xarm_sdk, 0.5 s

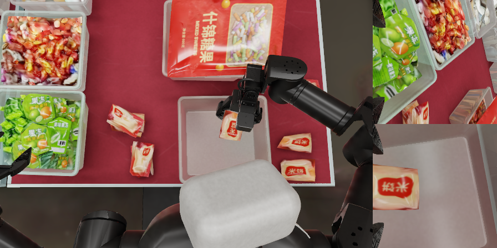R 340 -106 75, -30 6 -95, 19 98 0, 92. L 262 567 234, 71 -36 -61, -47 -88 -3, 92. Camera 151 67 1124, 17 0 -99, 0 -100 0
right.set_servo_cartesian([340.0, -106.5, 74.8, -179.9, -18.0, 169.3])
right.set_gripper_position(849)
left.set_servo_cartesian([262.1, 566.6, 234.4, -177.5, -52.4, -29.9])
left.set_gripper_position(850)

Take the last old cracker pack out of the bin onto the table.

right.set_servo_cartesian([335.5, -106.5, 13.7, -179.5, -17.7, 164.8])
right.set_gripper_position(846)
